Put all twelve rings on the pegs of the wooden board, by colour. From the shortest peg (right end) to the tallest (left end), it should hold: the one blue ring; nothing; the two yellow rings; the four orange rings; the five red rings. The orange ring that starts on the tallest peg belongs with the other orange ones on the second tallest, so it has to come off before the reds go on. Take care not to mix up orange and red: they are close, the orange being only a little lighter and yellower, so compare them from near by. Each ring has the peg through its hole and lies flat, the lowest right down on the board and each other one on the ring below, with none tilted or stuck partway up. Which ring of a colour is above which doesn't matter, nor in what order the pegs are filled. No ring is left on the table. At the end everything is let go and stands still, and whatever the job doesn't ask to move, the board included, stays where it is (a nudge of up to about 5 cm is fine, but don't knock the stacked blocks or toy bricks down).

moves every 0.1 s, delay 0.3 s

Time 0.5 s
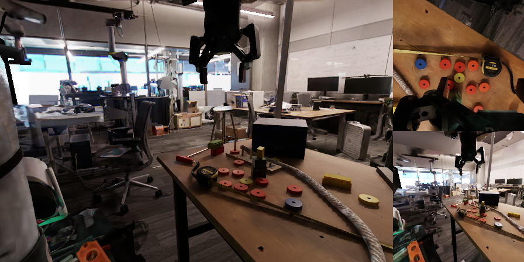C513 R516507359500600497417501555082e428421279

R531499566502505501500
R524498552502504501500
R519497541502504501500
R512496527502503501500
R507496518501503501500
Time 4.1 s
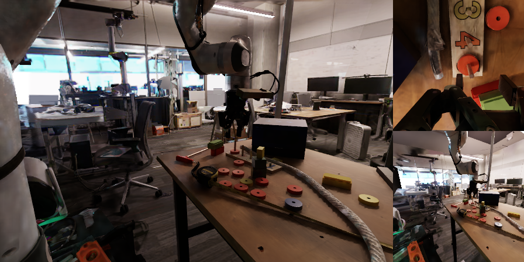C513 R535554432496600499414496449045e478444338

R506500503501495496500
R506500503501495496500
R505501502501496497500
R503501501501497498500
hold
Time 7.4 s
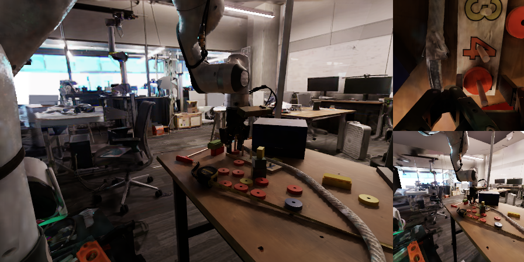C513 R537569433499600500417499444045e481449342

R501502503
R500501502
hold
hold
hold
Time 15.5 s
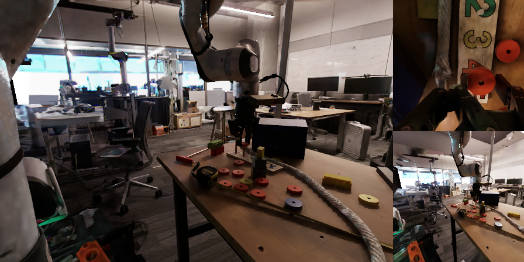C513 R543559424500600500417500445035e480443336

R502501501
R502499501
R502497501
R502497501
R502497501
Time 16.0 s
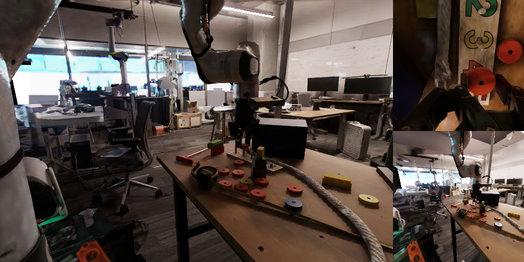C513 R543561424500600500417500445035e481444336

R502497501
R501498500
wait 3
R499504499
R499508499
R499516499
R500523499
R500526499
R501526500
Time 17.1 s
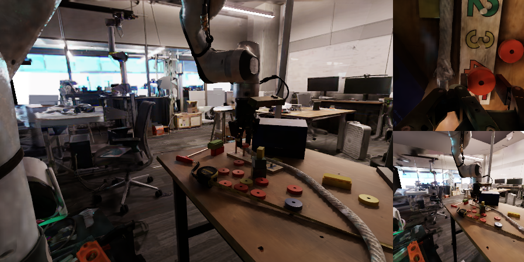C513 R544561425500600500417500445035e481444336

R501520501
R501513501
R501507501
R501503501
R501502501
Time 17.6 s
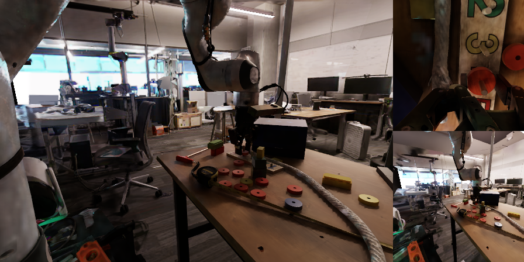C513 R543568424499600499417499445035e483447338

R500503501
R500503500
R499503499
R499502499
hold
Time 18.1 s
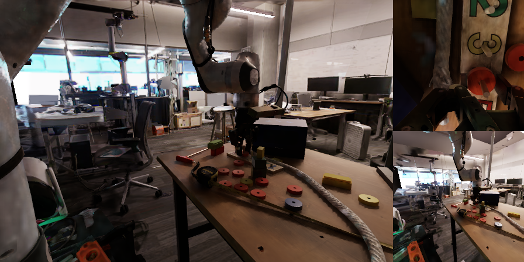C513 R544568425500600499417500444035e483447338

hold
hold
hold
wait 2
R500499499500501500514
R500500500500501500512
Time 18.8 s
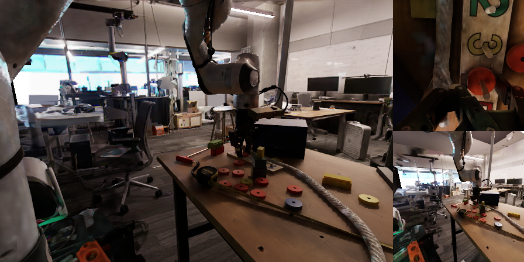C513 R544569425500600500417500445035e483448339

R500500500500500500512
R500499500500500500507
R496485497
R492471494
R491456493500504500500
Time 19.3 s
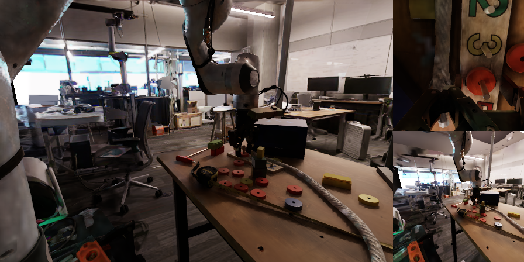C513 R544569425500600499416500445047e483447338

R490444491500509501500
R487451487500523502500
R485463483500535503500
R483481480500549503500
R483494478500559504500
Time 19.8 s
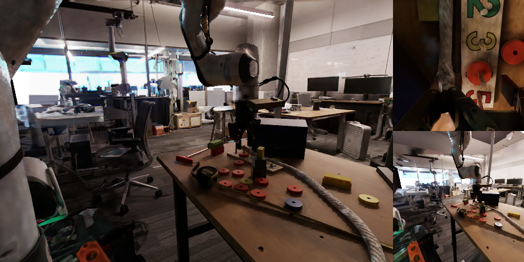C513 R544560425502600501413502450047e480444336

R483500478500564504500
R484501480501566503500
R485508482502562502500
R484515483502557502500
R485524486502547502500
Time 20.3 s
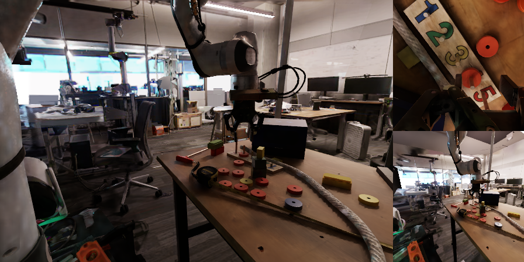C513 R542555418502600499401502513047e475438333

R486530488502538502500
R489528492502527502500
R492526496501518502500
R496519500501511502500
R498513503501506502500
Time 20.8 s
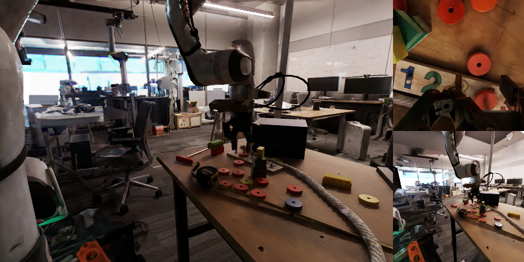C513 R538563412501600499428502569047e472437333

R499507505501503502500
R498503506
R498501506
R498501506
R499501506
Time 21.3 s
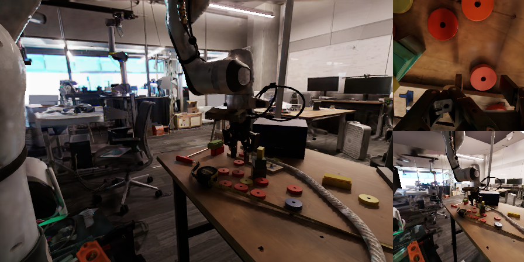C513 R537568410501600499437502577047e472438335

R499501505
R501501504
R502501503
R502501503
R502500502
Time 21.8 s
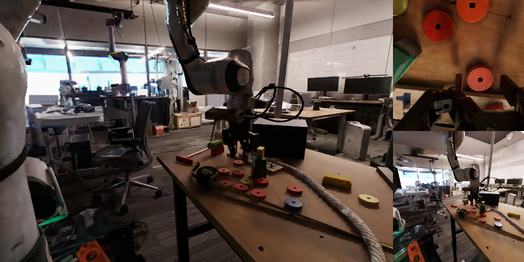C513 R536568411500600499438500578047e472438335

hold
hold
hold
R499499498
R498499498
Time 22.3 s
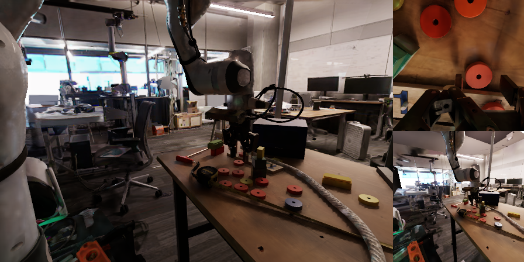C513 R537569412500600500438500578047e472439336

R498499498
R499499498
hold
hold
hold
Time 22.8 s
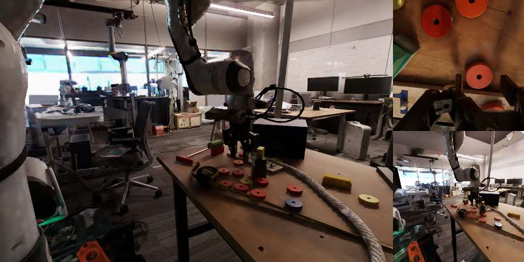C513 R537569412500600500437500578047e473439336

R500504499
R500509499
R500511499
R500513499
R501511500
R501508501
R502505502
R503504503
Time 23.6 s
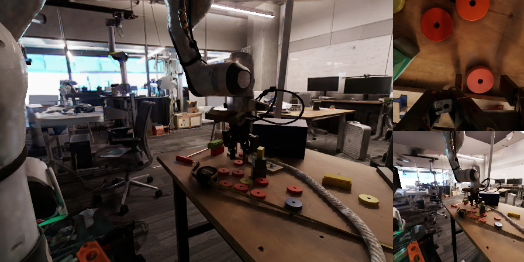C513 R536571411499600499437500578047e473439336

R503503503
R503503503
R503503503
R502503502
R501503501
hold
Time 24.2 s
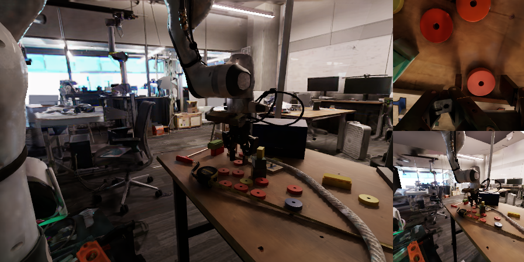C513 R536572411499600499437500578047e473440337

hold
hold
hold
hold
hold
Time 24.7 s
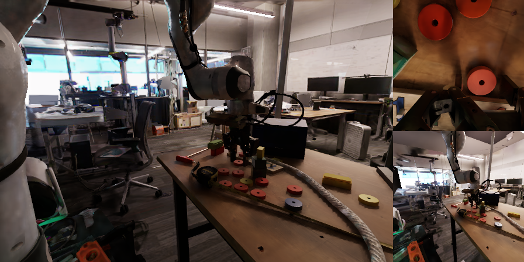C513 R537573412500600499437500578047e474440337

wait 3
R499499500500500500460
R499499500500500500460
R499499500500500500460
R499499499500500500463
R496485496500500500465
R494471493500500500465
R494453494500497500465
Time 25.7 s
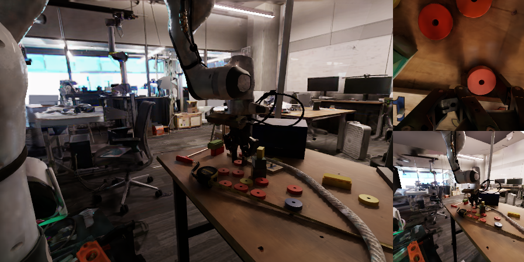C513 R537573412500600499437500578035e473440337

R493440493500493500490
R496445497499479500490
R499456501498467500490
R505476507497452500490
R511492513496442500490
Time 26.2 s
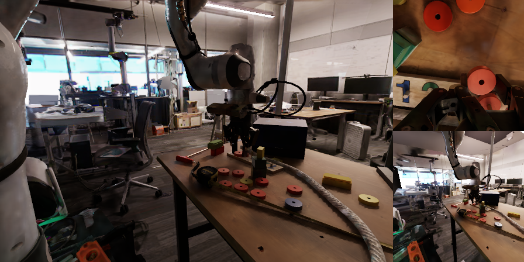C513 R537562413501600502434499575035e471437334

R516502517496436499490
R520506520496433499490
R520508520497437499490
R519507519497442499490
R516505516497453499490
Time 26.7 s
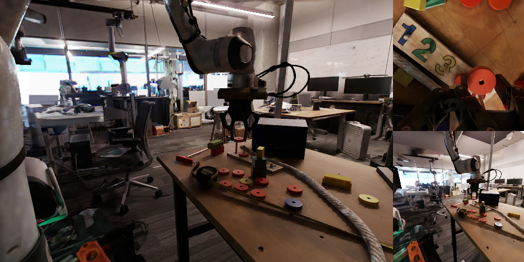C513 R538553418500600503402499520035e471435330

R514504513496461499490
R511506509496473499490
R510510506497482499490
R508512503497489499490
R507512501497494499490
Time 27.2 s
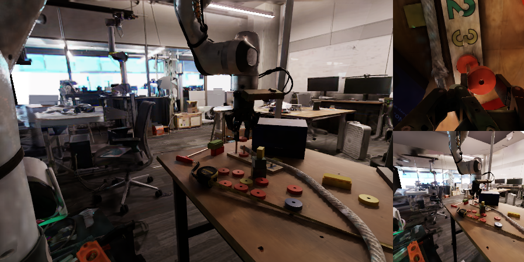C513 R541554423499600503410500457035e477439333

R507509501497497499490
R507507501497498499490
R507504501498499498490
R507503501498499498490
R507503501498499498490
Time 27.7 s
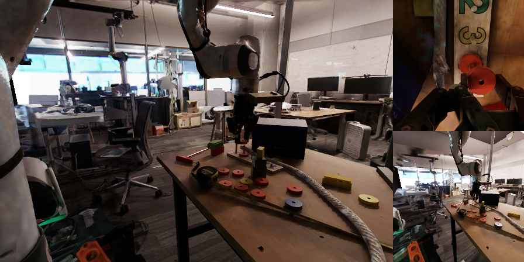C513 R542557424498600502415500447035e479442334

R507503501
R506503501
R504502501
R502502500
hold
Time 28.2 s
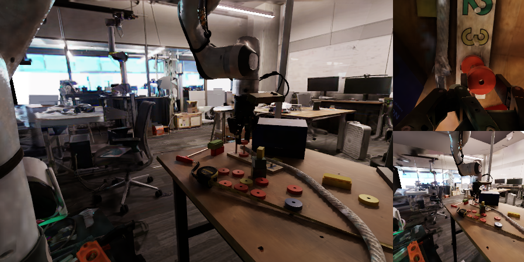C513 R543557424500600501416500446035e480442334

hold
R498498499
R498498499
R499498499
hold
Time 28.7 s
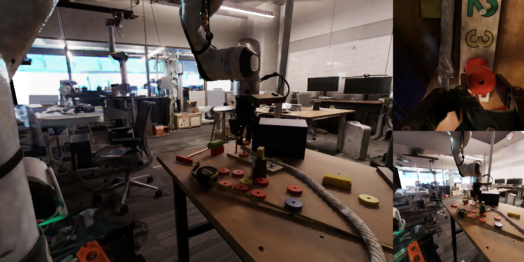C513 R544558425500600501416501445035e480443335

hold
hold
R500500500
hold
R500501501
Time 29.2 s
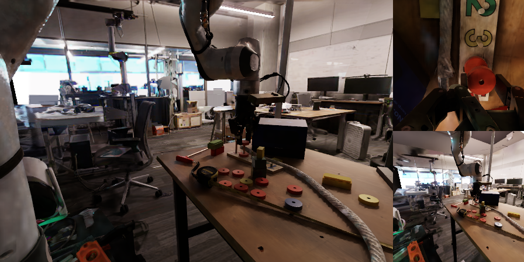C513 R544558425500600500416500446035e480443335

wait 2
R500502501
R500503501
R500503501
R500503501
R500504501
R500504501
R500504501
R501504501
R501503502
R501502502
R501502502
R501503502
R501503502
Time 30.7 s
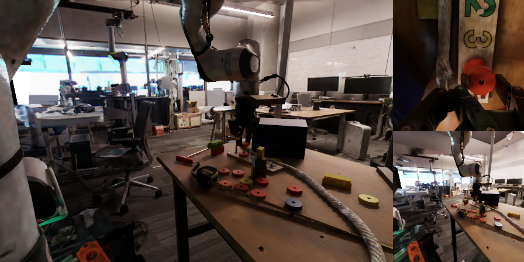C513 R543559425500600500416500446035e481444336

R501504502
R501504502
R501504502
R502503503
R502500503
R502499503
R501499502
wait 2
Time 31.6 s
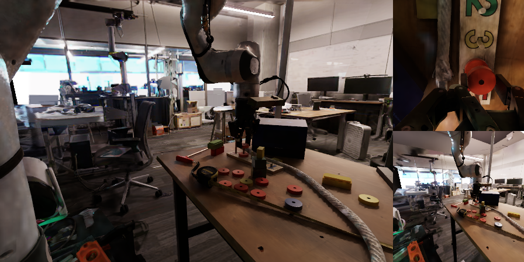C513 R544560425500600500416499446035e481444336

hold
R500504499
R500509499
R500516499
R500521498
R499519498
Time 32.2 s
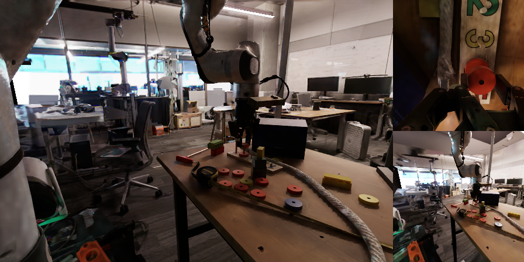C513 R544560425500600500416500446035e481444336

R499515497
R500508497
R500503497
R500500497
R500499497
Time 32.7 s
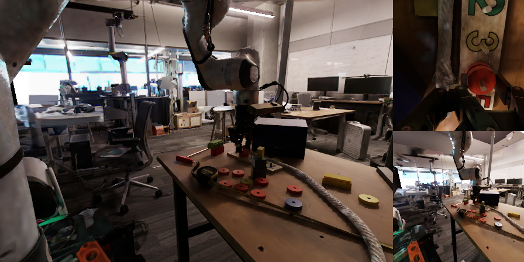C513 R544566426500600501416500446035e483447338

R500499497
R500499497
R500499497
R500499497
R499499498
R499499498
R499499498
R499499498
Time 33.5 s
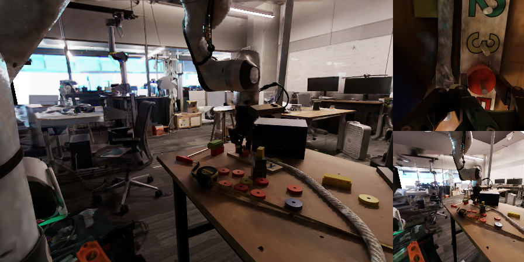C513 R544567425500600500416500446035e483447338

R499499498
R499499499500500500514
R500499500500500500512
R500499500500500500512
R500499500500500500507
R496486497
R493473493
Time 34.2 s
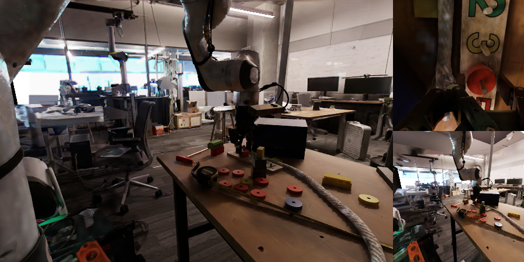C513 R544567425500600500416500446044e483447338

R492460491
R490451489
R481460478498497502500
R473472468498495503500
R462491456498492503500
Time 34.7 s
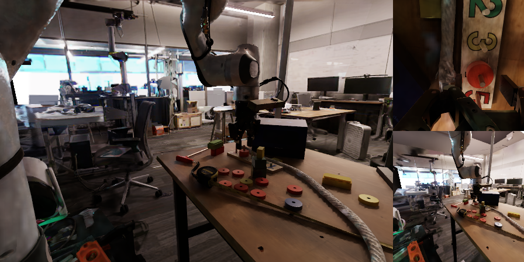C513 R544561425502600501416502446047e481444336

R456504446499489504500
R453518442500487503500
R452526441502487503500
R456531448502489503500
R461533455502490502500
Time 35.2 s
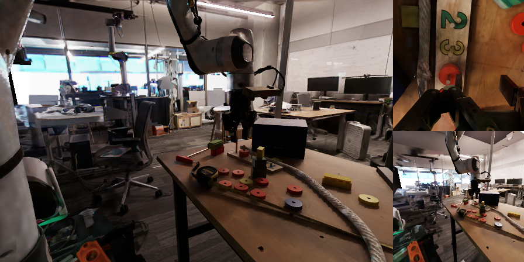C513 R536554414502600498419501441047e473434328

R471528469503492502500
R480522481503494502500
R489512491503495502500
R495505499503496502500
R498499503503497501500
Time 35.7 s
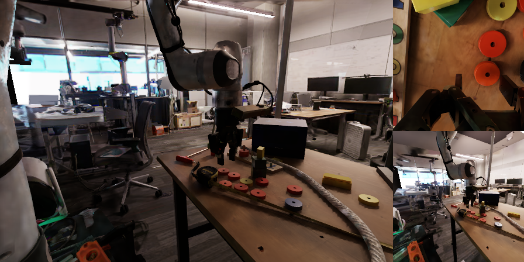C513 R523566396501600498426499433047e468429321

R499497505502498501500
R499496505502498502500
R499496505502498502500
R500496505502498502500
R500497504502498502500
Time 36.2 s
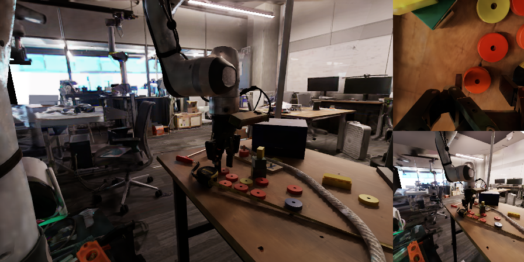C513 R521569393501600498427500432047e468429321

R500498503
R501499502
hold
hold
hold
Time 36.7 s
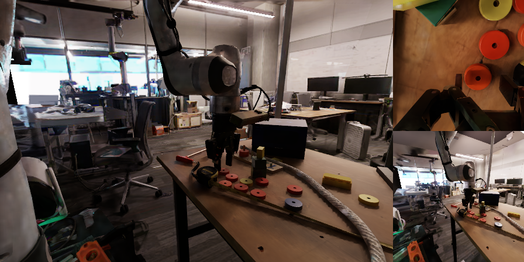C513 R521569394500600500428500431047e468429320

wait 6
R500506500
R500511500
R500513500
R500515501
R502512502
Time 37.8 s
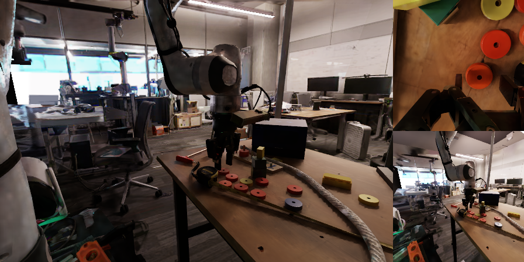C513 R521568394500600501428500430047e468429320

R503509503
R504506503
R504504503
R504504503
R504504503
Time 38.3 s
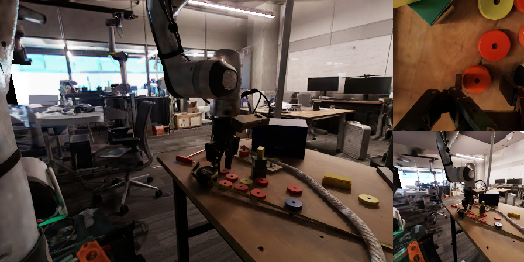C513 R520571394498600499428498430047e469430321

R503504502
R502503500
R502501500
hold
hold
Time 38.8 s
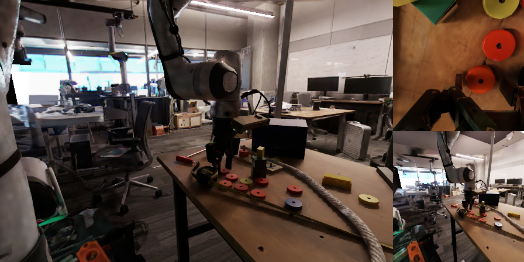C513 R521572395499600501428499430047e470430322

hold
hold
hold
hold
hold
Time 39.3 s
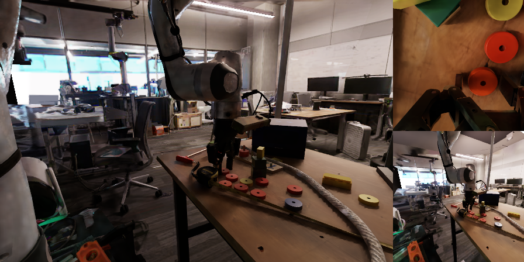C513 R522572395499600500429500430047e471430322

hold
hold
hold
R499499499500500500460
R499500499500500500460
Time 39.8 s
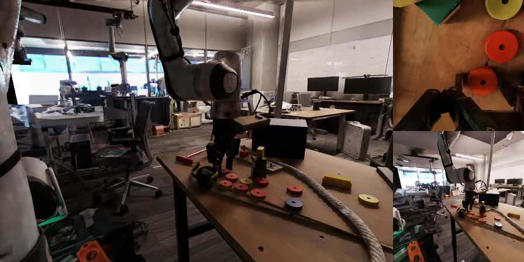C513 R521572395499600500428500430047e470430322

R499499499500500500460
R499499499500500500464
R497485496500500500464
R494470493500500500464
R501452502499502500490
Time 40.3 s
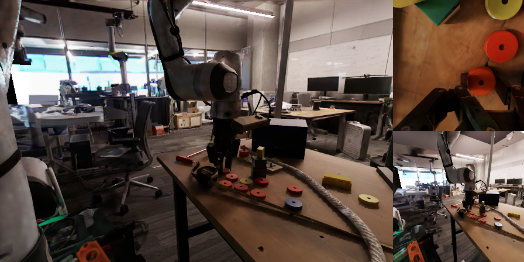C513 R521572395500600500428500430035e470430322

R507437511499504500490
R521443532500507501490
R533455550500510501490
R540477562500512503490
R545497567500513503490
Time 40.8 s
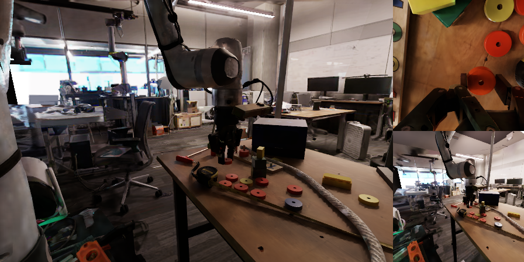C513 R524561396502600500427501432035e467428320

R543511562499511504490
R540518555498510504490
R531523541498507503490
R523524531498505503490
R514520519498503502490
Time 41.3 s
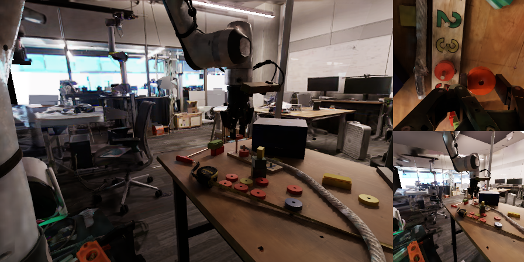C513 R537550416502600502418503443035e472433326

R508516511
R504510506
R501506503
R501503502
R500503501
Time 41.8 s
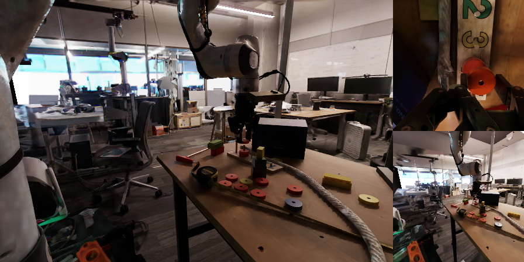C513 R544557425501600501415501448035e480442334

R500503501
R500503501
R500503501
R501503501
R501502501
